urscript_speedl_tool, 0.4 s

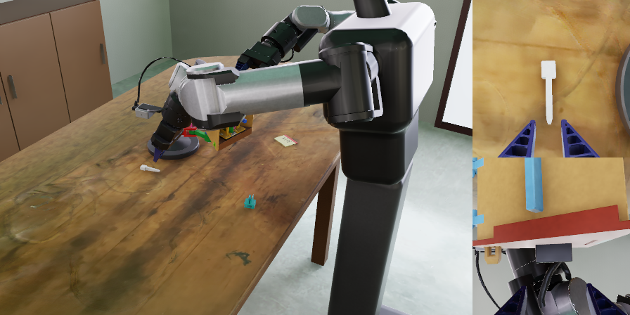R 10 545 1319, -61 50 -62, 75 9 -66, 47. L -227 735 1226, -47 87 17, 34 0 94, 22. Camera 788, 0 51 86, 100 0 0

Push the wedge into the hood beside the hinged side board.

speedl(in_tool([0.000, 0.000, 0.000, 0.00, 0.00, 0.00]), a=5) # right
rq_move(140) # right
speedl(in_tool([-0.004, 0.000, 0.004, 0.01, -0.01, 0.00]), a=5) # left
rq_move(200) # left
